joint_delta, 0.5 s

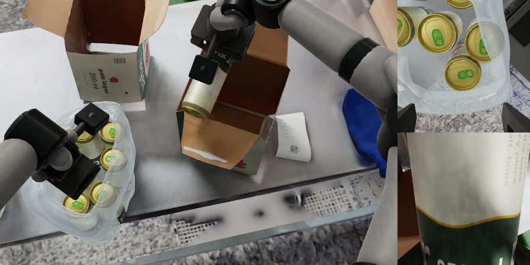R joints -86 34 -71 -73 -10 -24 -76, 537 -125 311, 15 -4 -99, 58 81 5, 56. L joints -117 51 -108 -105 88 54 -16, 355 191 285, 15 -4 -99, -73 -68 -8, 62. Camera -8 40 1100, 43 -10 -90, -22 -98 0

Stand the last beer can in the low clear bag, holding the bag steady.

R495532487404643615506486 L453550506433404416445504
